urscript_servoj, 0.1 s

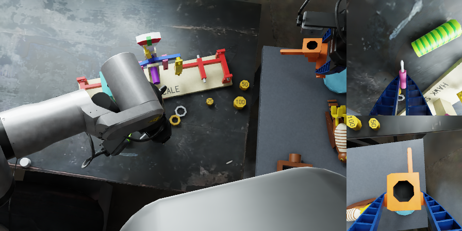R joints -53 -75 56 -70 86 -70 31, 409 -421 103, 6 12 -99, 90 -44 0, 68. L joints -74 29 -82 -84 -109 -67 75, 355 5 28, 4 -6 -100, 86 51 0, 11. Camera 126 7 869, 28 -7 -96, -23 -97 0
servoj([-0.9306, -1.3052, 0.9727, -1.2188, 1.5008, -1.2239, 0.5410]) # right
rq_move(85) # right
servoj([-1.2979, 0.5017, -1.4354, -1.4606, -1.9048, -1.1763, 1.3132]) # left
rq_move(228) # left

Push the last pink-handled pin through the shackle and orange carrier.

rq_move(187) # right
servoj([-1.3474, 0.5460, -1.3989, -1.5347, -1.8656, -1.2303, 1.2876]) # left
rq_move(255) # left
